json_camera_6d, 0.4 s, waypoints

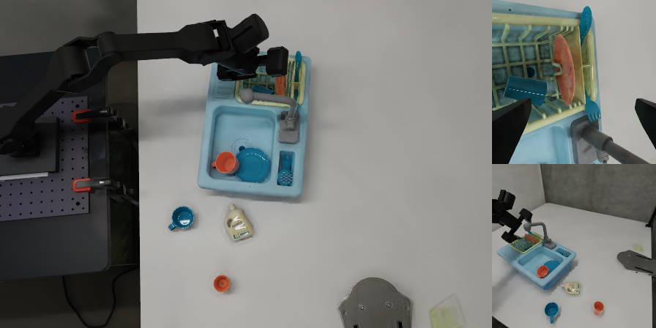R 55 -222 1095, 60 10 80, 80 4 -60, 86. Camera 1207, -1 -24 -97
{"arm": {"position": [0.055, -0.222, 1.095], "rotation": [0.095, -0.994, 0.058, 0.798, 0.041, -0.602], "gripper": 0.086}}

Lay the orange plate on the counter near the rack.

{"arm": {"position": [0.059, -0.225, 1.112], "rotation": [0.051, -0.994, 0.095, 0.804, -0.015, -0.594], "gripper": 0.086}}
